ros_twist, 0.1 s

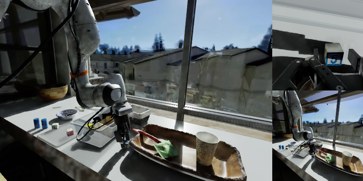R 483 -129 27, 4 -18 -98, 97 23 0, 58. Camera -13 -469 435, 84 49 -22, 50 -86 2

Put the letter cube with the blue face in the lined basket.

twist: {linear: {x: 0.000, y: 0.000, z: 0.000}, angular: {x: 0.03, y: 0.01, z: -0.02}}
gripper: {position: 0.018}
